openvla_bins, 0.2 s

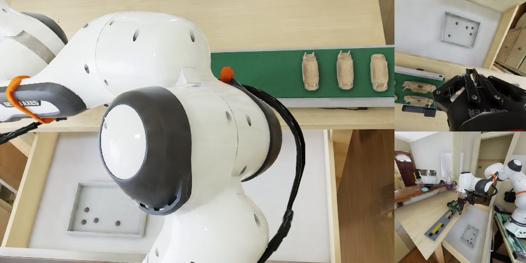R -309 -38 989, 13 47 87, -98 17 5, 14. Camera 848, -17 -49 -85

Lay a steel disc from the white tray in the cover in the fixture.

125 90 153 129 129 130 9
